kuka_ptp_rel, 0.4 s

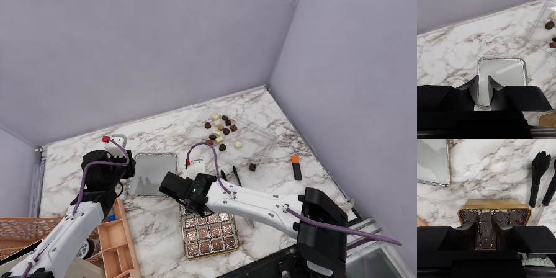R joints 47 113 86 -51 17 54, 289 -29 69, 35 -5 -94, -17 -99 -1, 30. L joints -14 113 72 9 6 4, 516 169 97, 80 -29 -53, -35 -94 0, 26. Camera 125 -10 756, 50 -17 -85, -34 -94 -1

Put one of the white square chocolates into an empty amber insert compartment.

R: PTP_REL {A1 -0.74, A2 -1.33, A3 5.09, A4 -6.45, A5 -0.03, A6 -0.63}
R: GRIP(29.9)
L: GRIP(26.4)
